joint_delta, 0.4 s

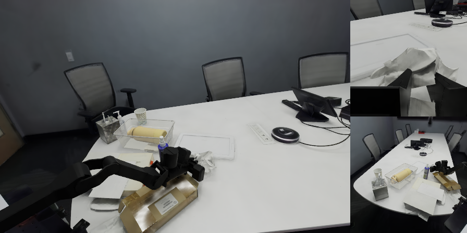R joints -21 175 125 34 -8 -2, 675 -239 80, 93 -22 -28, -23 -97 0, 13. Camera 125 -539 639, 73 51 -46, 53 -84 -10

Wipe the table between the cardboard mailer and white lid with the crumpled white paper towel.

R506515527491495497494
